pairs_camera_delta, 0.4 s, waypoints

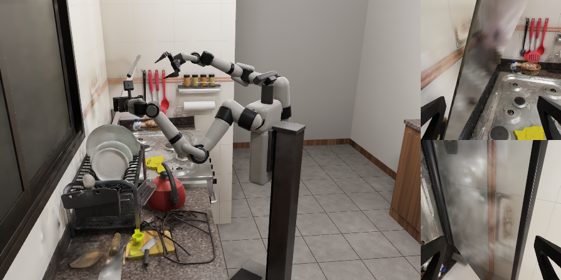R -258 -367 1979, -88 46 11, -47 -81 -36, 89. L -402 -186 1812, -38 -27 89, 93 -12 36, 90. Base. Camera 870, 0 -94 -34

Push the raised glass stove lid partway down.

R: position x=+0 y=+0 z=+0 rotation rx=+0.0 ry=+0.0 rz=-0.1 grip=+1 | L: position x=+27 y=+7 z=+6 rotation rx=-1.2 ry=+0.1 rz=-0.3 grip=-1 | base forward=+0 left=+0 turn_left=+0.0
